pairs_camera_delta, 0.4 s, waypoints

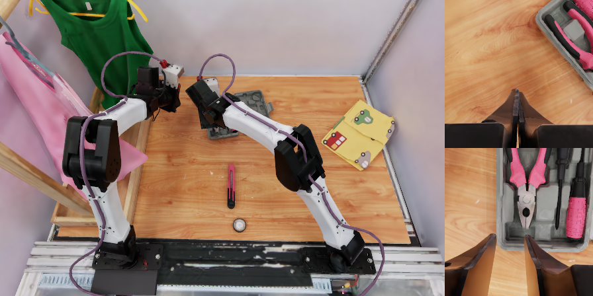R -39 -94 949, -10 -16 98, 98 -18 7, 30. L -161 -167 970, 40 -31 86, 88 40 -27, 0. Camera 854, -2 -51 -86

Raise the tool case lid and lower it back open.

R: position x=-8 y=+11 z=-5 rotation rx=-1.3 ry=+0.0 rz=+0.0 grip=+1 | L: position x=-1 y=+1 z=+2 rotation rx=-0.2 ry=-0.2 rz=-0.3
